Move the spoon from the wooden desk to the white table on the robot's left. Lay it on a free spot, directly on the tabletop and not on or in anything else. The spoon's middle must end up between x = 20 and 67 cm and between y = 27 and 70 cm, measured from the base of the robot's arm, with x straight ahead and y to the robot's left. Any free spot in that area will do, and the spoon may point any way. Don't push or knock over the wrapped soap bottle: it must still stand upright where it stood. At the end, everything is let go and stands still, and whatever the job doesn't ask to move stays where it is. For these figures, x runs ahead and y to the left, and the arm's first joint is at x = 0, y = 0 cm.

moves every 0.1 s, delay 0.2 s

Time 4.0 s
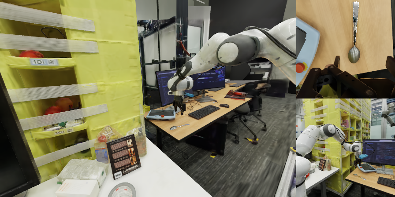C516 R557599464500600500535500406084e589485361

R504565508502499500484
R502565508502499500491
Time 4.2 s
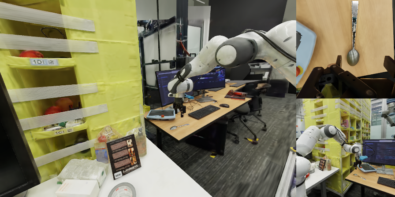C516 R558605464500600498535499406077e589488362

R499553508502500500486
R497541508502500501493
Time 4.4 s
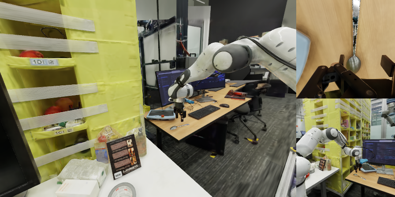C516 R559615464500600498535498407068e588493365

R497526508502500501490
R497516508503500501495
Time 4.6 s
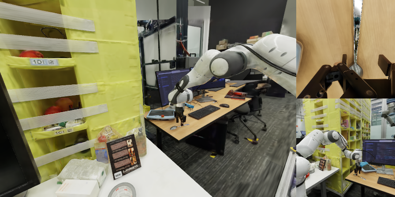C516 R559624464501600498535498407060e587497368

R497509507503500501494
R497505506
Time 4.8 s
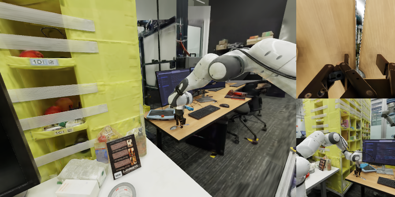C516 R559629464501600498535498406055e587501369

R498502505502500501460
R498501505502500501460
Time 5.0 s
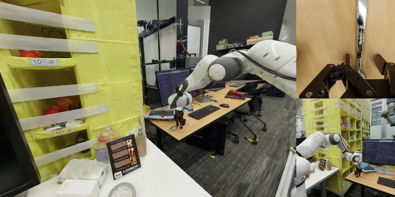C516 R559630464501600498535498406051e587502370

R499501504502500501460
R500502503502500501461
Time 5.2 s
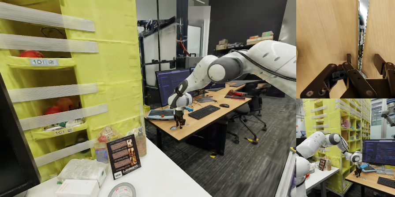C516 R559630465500600499535498406044e587502370

R500503502501499500471
R500503500501499500480
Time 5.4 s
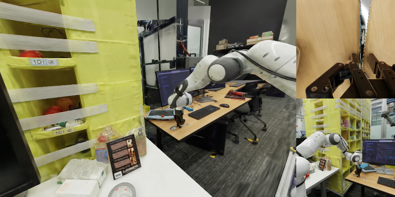C516 R559630465500600499535499406025e587502370

R500503499501500500489
R500503499501500500492
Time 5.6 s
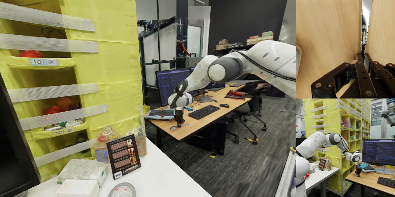C516 R559630466500600500535500406009e587502370

R500503499500500500492
R501503499500500500492
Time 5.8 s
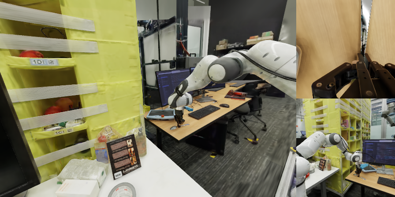C516 R558630466500600500535500406008e587502370

R501503499
R501503499
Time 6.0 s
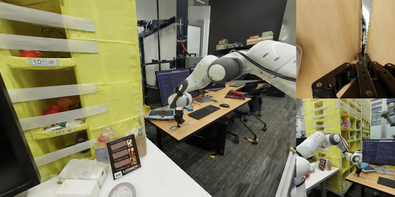C516 R558630466500600500535500406008e587502370

R501503499
R501503499
R501499499
R501495499
R501483499
R501471499
R501452499
R502435498
R504427495
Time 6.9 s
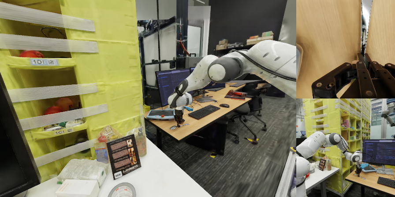C516 R558628466499600500535501406008e587501370

R507426491
R509440489498500497492
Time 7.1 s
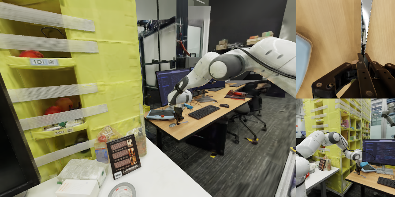C516 R557622468498600501536502407008e588498368

R510454488498500497492
R510471488498501496492
